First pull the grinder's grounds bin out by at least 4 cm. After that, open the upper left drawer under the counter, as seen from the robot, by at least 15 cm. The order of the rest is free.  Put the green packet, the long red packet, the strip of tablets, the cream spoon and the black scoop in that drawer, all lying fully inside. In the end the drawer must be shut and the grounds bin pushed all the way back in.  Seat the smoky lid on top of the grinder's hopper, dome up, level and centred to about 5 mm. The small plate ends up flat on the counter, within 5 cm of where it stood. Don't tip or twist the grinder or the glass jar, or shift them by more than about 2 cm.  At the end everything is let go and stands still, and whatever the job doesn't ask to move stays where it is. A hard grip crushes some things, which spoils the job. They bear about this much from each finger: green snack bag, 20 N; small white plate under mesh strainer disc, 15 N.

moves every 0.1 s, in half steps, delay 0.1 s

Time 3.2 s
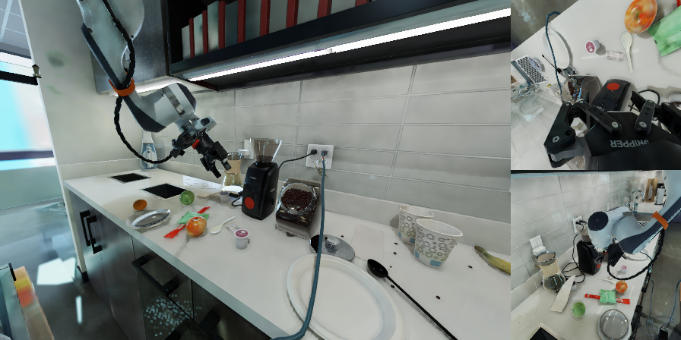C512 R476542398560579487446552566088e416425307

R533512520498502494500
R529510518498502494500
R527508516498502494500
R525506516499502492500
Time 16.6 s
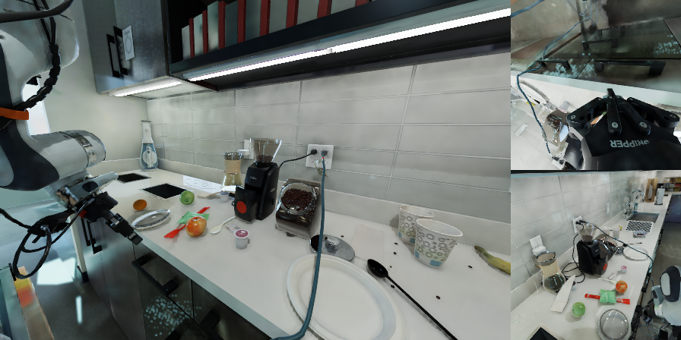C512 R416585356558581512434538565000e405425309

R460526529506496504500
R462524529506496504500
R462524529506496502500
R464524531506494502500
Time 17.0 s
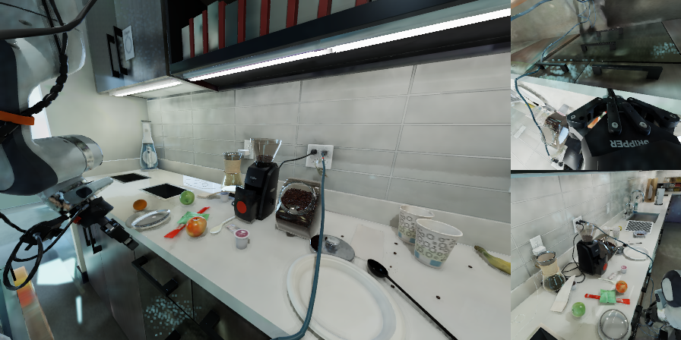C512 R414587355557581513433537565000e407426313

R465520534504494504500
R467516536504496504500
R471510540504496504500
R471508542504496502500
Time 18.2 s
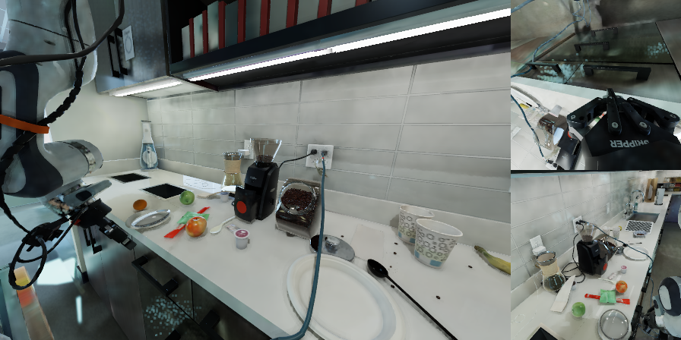C512 R409590359556581515432535564000e410429319

R504494498
R504494498
R504494498
R504494498
R504494498
R504494498
R502496498
R502496498
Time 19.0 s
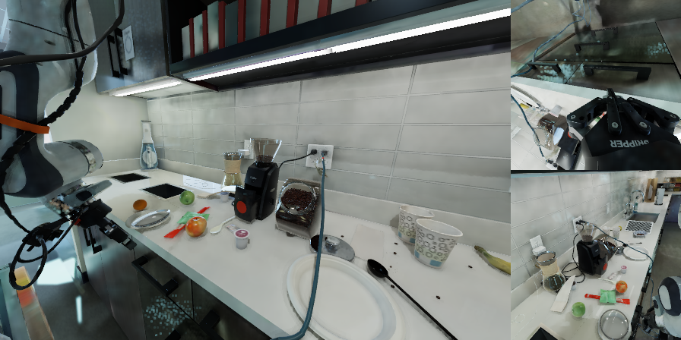C512 R410590359556581516432535564000e410429319

R500498496
hold
hold
hold
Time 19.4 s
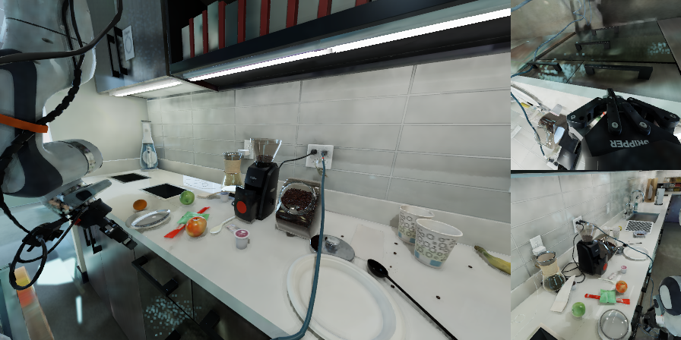C512 R410590359557581516432535564000e410429318

R496500500
R496500502
R501530508
R507558515504500502500
R513586519
R511586515
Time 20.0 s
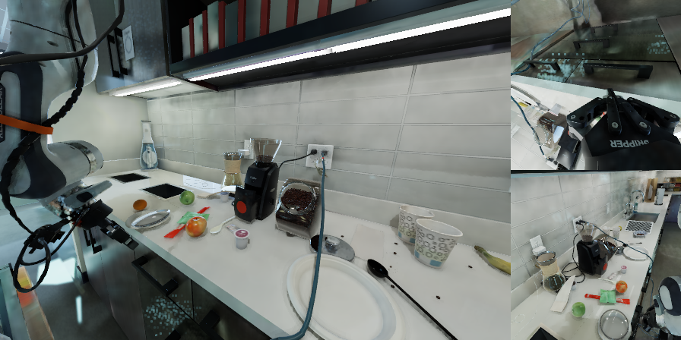C512 R412592360556580520431533564000e412431322

R509600517498502502500
R509610521
R512616523500502500500
R518614521
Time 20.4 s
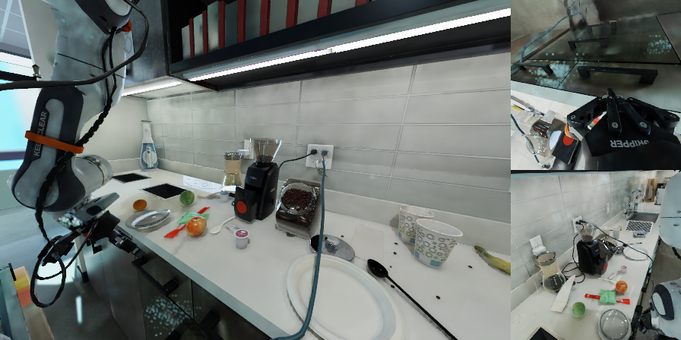C512 R414603363555581521430532564000e420441332

R525606518
R529596516
R533584514
R523564510
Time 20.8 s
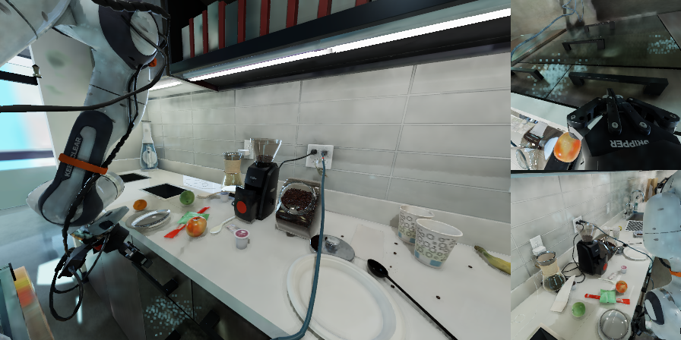C512 R418614365555581520430531565000e425450340

R514546505
R504534496496500500500
R499526488492500501500
R494524477483500507500
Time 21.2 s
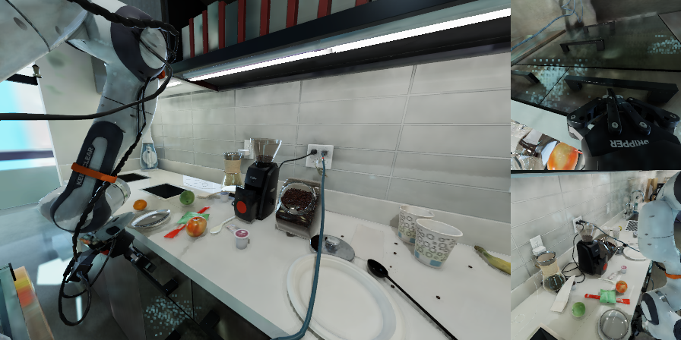C512 R419617366554582519430531565000e428454342

R487524465473500512500
R478524446469500514500
R469522426467502516500
R459522407467502518500
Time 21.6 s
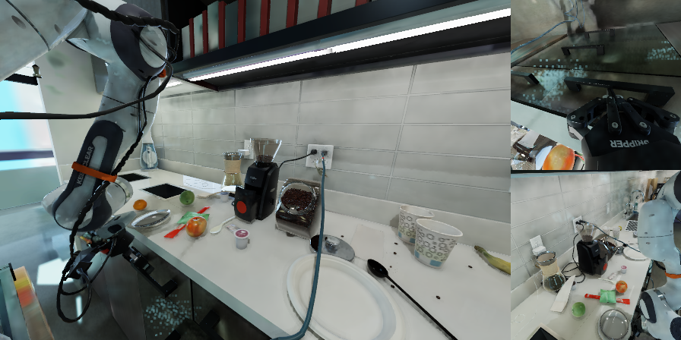C512 R417618364551585514428533561000e428454342

R450522392467502518500
R445524382465502517500
R443524377464502519500
R443488404471502516500
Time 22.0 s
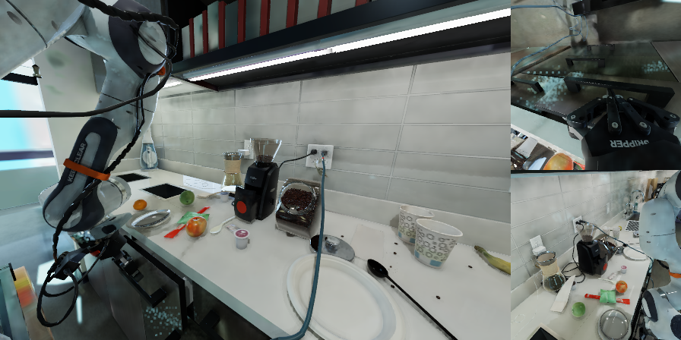C512 R411618354545589505426534557000e428452341

R443454434477504510500
R445420464485502511500
R451396488491498511500
R465382507497496516500
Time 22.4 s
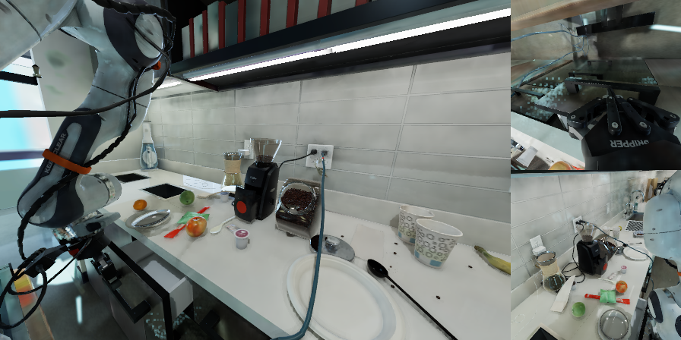C512 R400612348538593496424533556000e426446335

R477376516499494518500
R497408510501494512500
R514442501500496504500
R519472489
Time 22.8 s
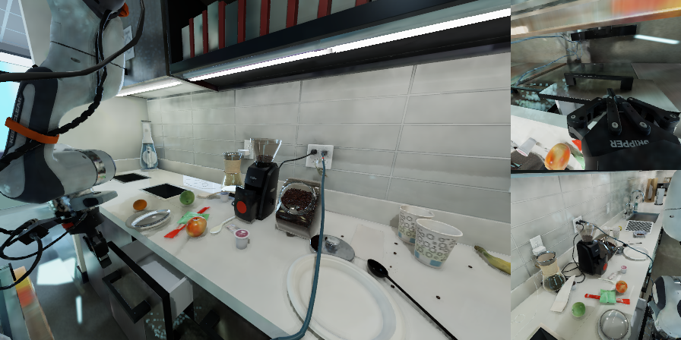C512 R396598351530595498420526555000e420434323

R509490487
R503498490
R498500494
hold
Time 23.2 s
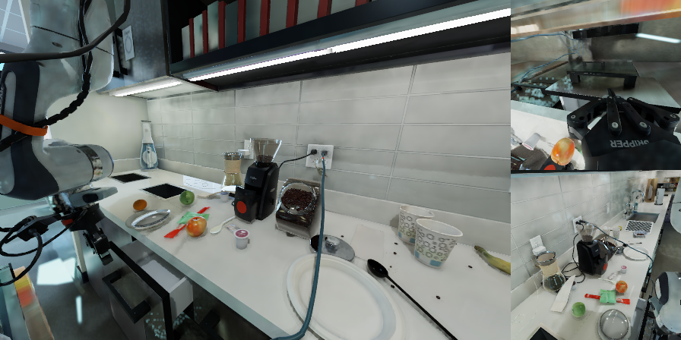C512 R397596350531595497420527554000e417431319

hold
hold
hold
hold
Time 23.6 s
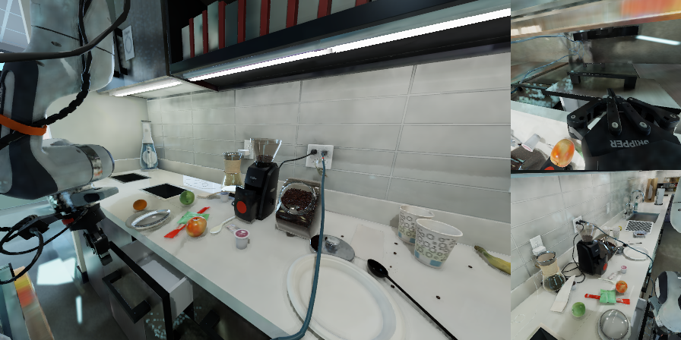C512 R397596350530595496420527554000e417431319

R527498512504500502500
R555496522506498506500
R574494530505498508500
R594492535507496509500
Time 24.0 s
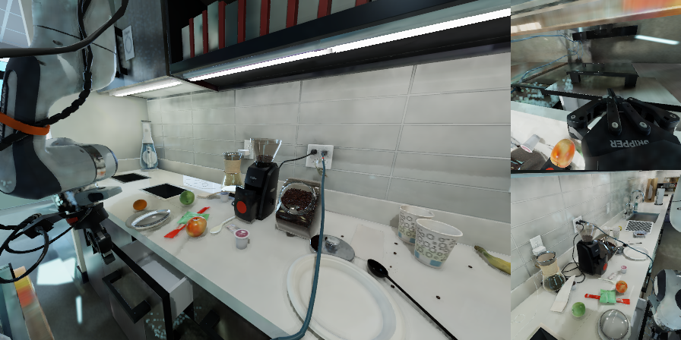C512 R401596352528596497420525554000e419430317

R598492535507496509500
R590494537509496509500
R576520536508496507500
R564546533506496506500
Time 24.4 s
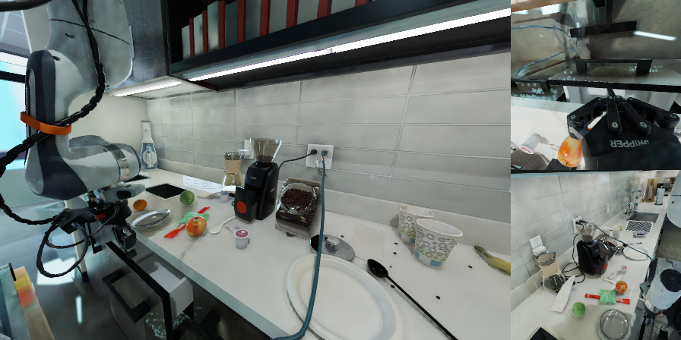C512 R415595356523597500419519555000e424430314

R538574525502496504500
R517596519500498506500
R496586504496502506500
R487566491494502504500
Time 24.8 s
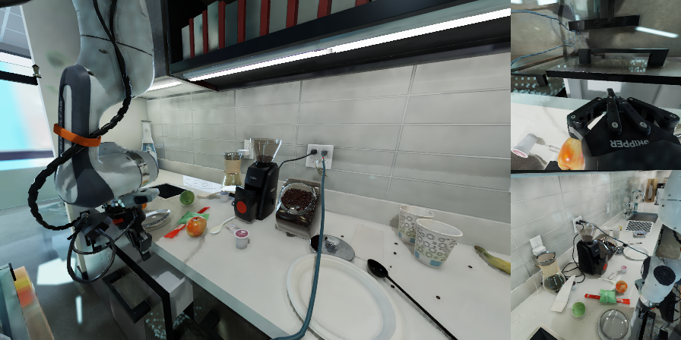C512 R420602358521598501417517553000e432435317

R478546478492502501500
R476528470492502497500
R463520455490502493500
R443518436487502491500
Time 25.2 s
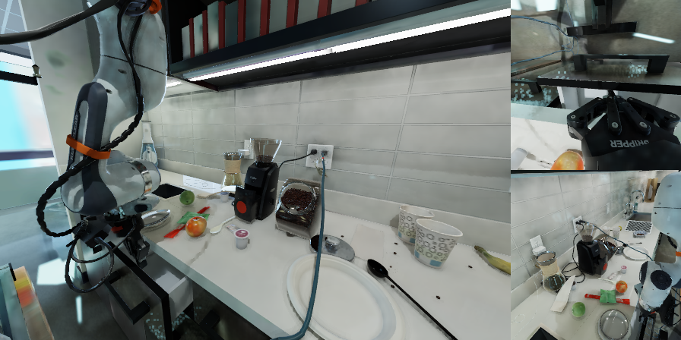C512 R417605356519598499416517552000e436439321

R443516434486502493500
R430514423484504493500
R428514414484504493500
R441512427486504493500
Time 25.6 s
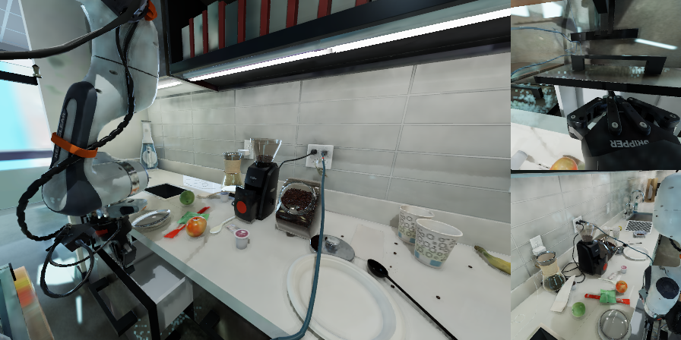C512 R409606349522597493417522551000e433439324

R437512425486504493500
R434510421486504493500
R447510436488504493500
R448510438490504493500
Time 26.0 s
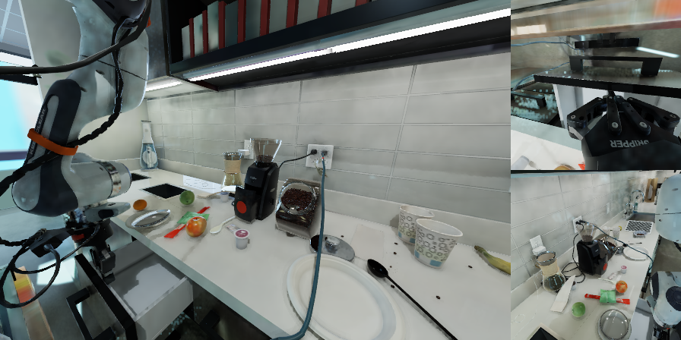C512 R401606341524596488417526550000e429439326

R454512442490504493500
R474496466492504495500
R491482489492504495500
R513458519494502498500
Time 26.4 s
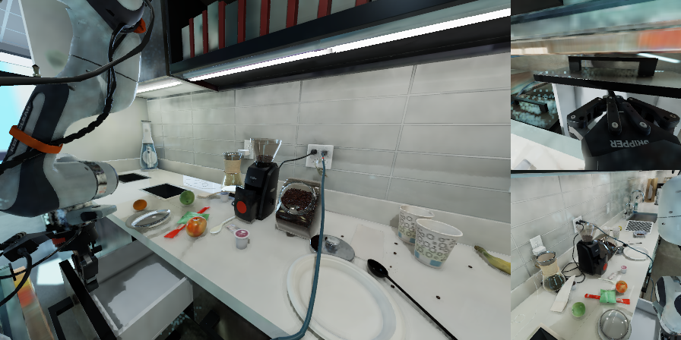C512 R396605337524596484418529550000e426438326

R533436543494500498500
R550418562
R561410571498498498500
R551432548500496496500
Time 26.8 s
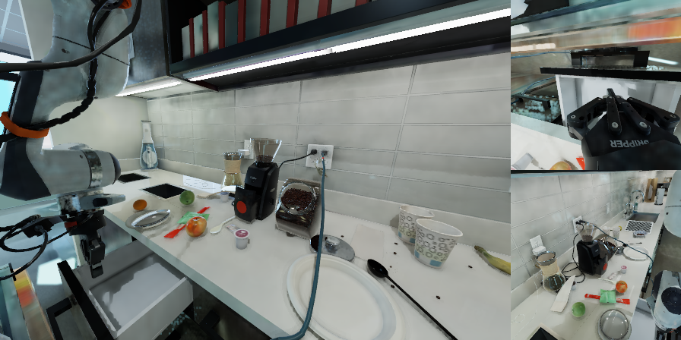C512 R399596345521595479419529550000e422432319

R538458525502496494500
R522482502502496494500
R507494492
R501498492
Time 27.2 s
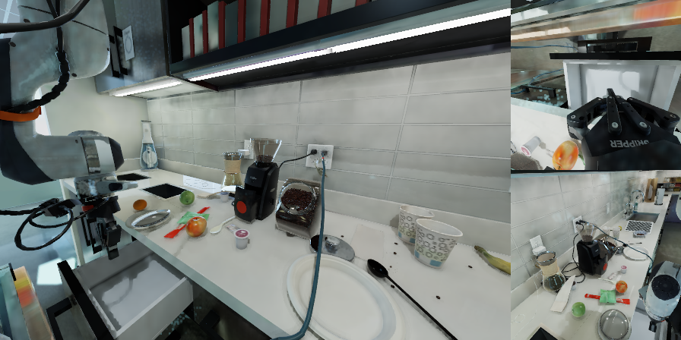C512 R403591348524595481418530549000e416427312

R500498496
hold
hold
hold
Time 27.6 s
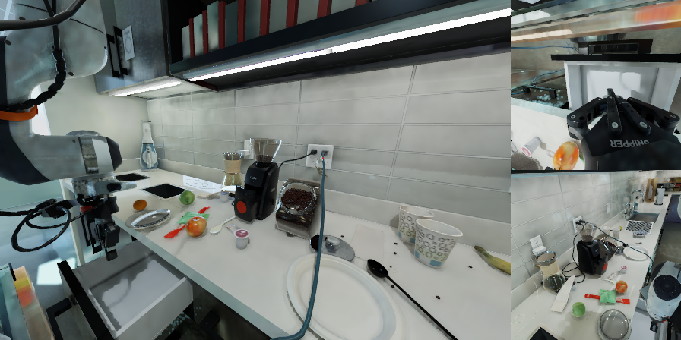C512 R403591348524595481418530549000e416427311

hold
hold
hold
hold
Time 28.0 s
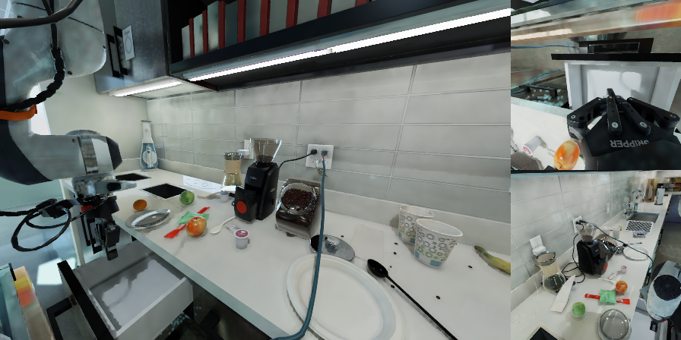C512 R404590348524595481418531549000e415426310

hold
R522476530500500506515
R544450559499500512515
R572428586501500514513
R591416601503498510500
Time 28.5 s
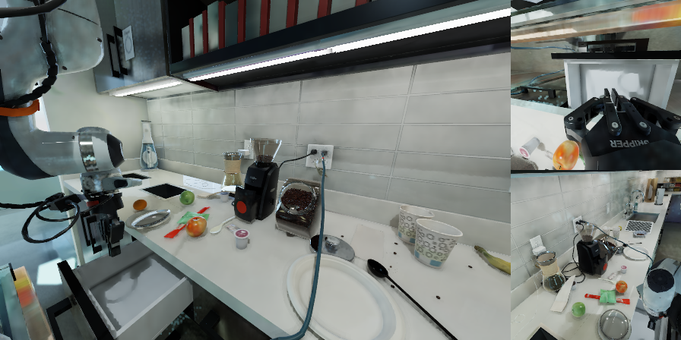C512 R406586353517596479417525550015e411425307

R594424591508496505500
R587434573510496501500
R578444558510496501500
R551462538506498500500
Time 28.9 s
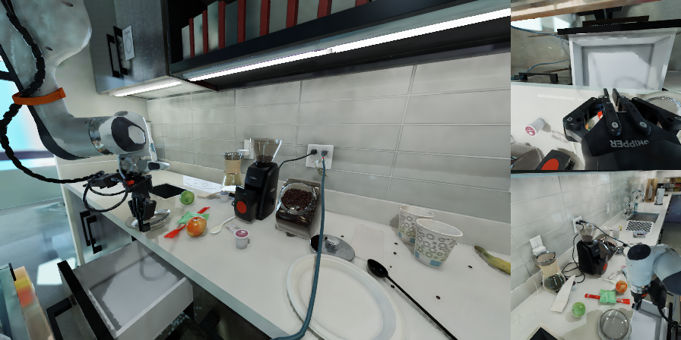C512 R420576365513598484416520551015e402422301

R556468534510498499500
R564470535514500499500
R575468540518500499500
R558476528512500499500
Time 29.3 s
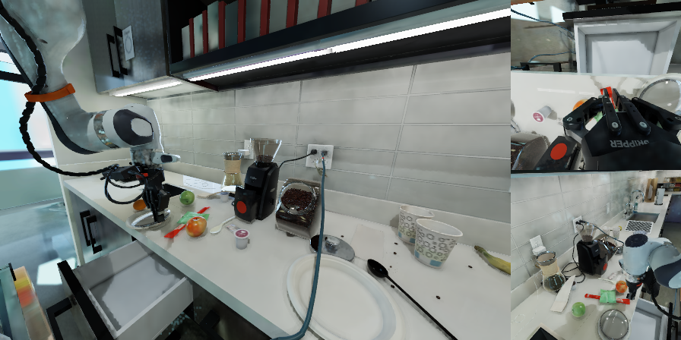C512 R429571370515599491416517552015e398422299

R562478527514500499500
R566480529518500499500
R578476534522502498500
R559484520516502499500
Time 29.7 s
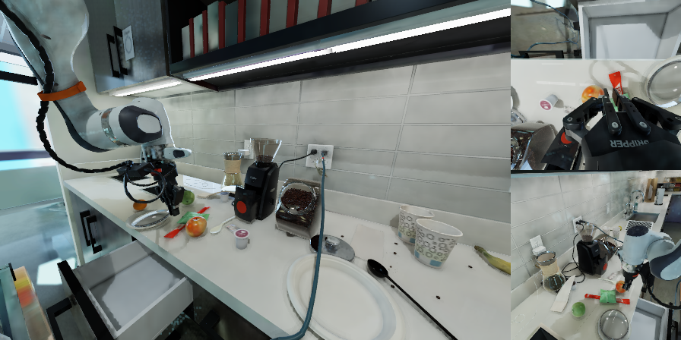C512 R440567374517599501417514553015e398421298

R561488519516502499500
R564490523518500497500
R576490528522500498500
R557496520514500499500
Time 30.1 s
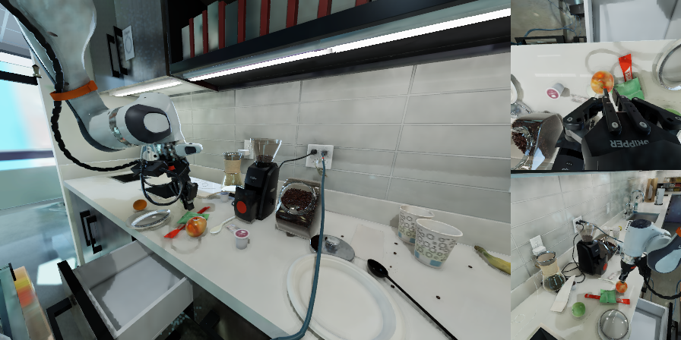C512 R451564378520597511418511556015e400421298

R559504522514500501500
R560508528516498501500
R573508539522500502500
R556512534518502505500
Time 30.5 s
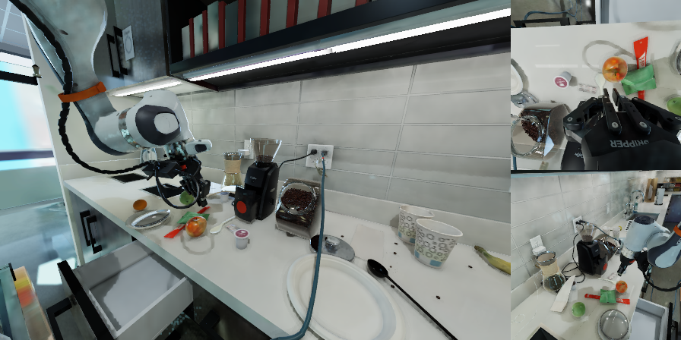C512 R461562380525595519417511555015e406421298

R559516538520504505500
R565518545520504505500
R579520550522504504500
R561524541516504505500
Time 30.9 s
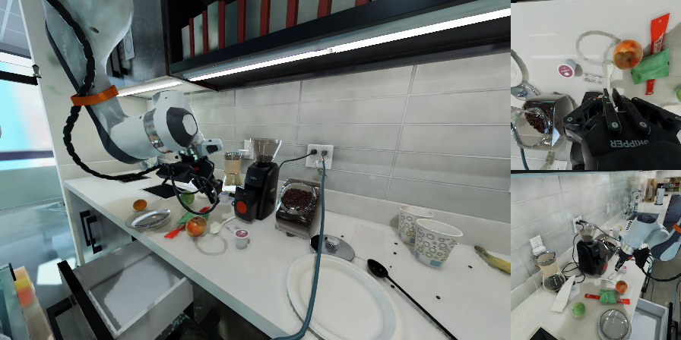C512 R472560383527592529417507556015e417423297

R563532545516504505500
R564534551516502503500
R566532551516502501500
R568542557510504503500
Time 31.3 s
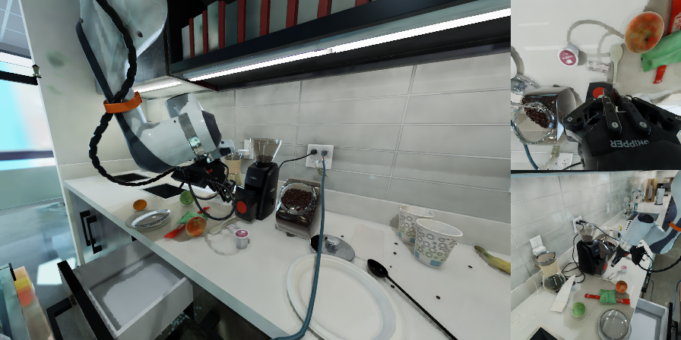C512 R480560388528589537418503557015e429426299

R564550563506504504500
R546548558
R533546545
R528542530
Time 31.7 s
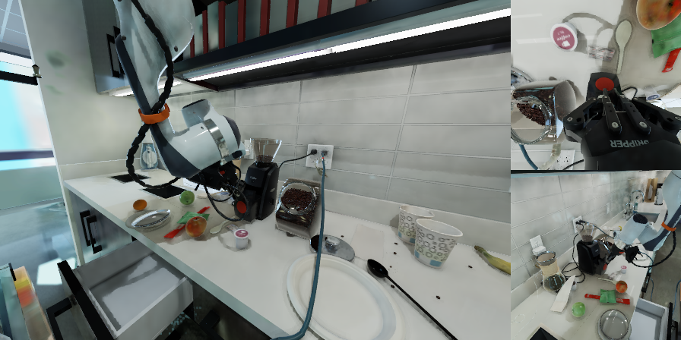C512 R487562396527587541418499557015e436430301

R527538520
R530534522494502500500
R534532531494502500500
R537532537494502500500
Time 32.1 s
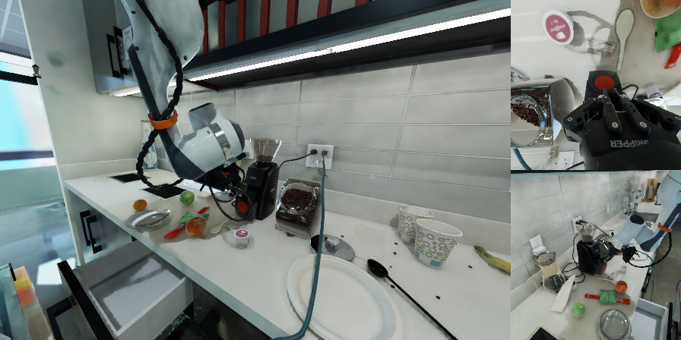C512 R489563399527587541418498557015e439432303

R539532541494502500500
R541534543494502500500
R541534545494502502500
R535534537494502502500
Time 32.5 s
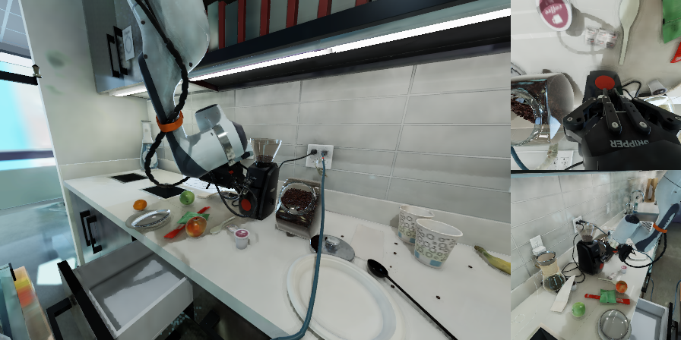C512 R493562404528587541418499557015e442434304

R530534530494502502500
R526534522
R523534518
R523534516494502502500
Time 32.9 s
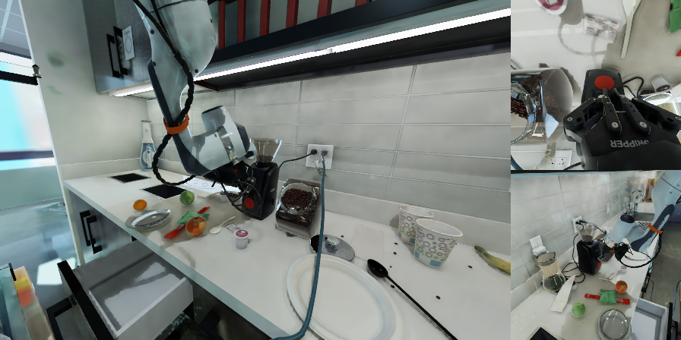C512 R495563407528587540418499557015e444436305

R525532518
R525530518
R525530518
R525528518
